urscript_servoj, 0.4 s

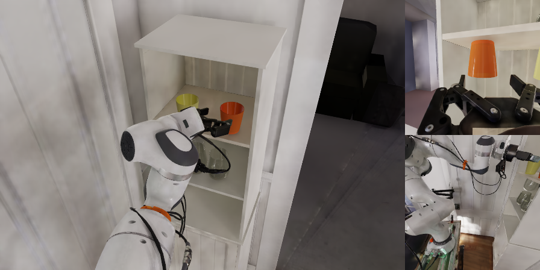R joints -40 -46 48 -130 -39 147 78, 554 82 581, 76 -59 -26, 61 79 0, 88. Camera -246 73 1124, 79 6 -61, 8 -100 0
servoj([-0.6949, -0.8038, 0.8305, -2.2651, -0.6783, 2.5608, 1.3527])
rq_move(0)

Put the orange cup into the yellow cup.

servoj([-0.8318, -0.6885, 0.8750, -2.1858, -0.7284, 2.6333, 1.3626])
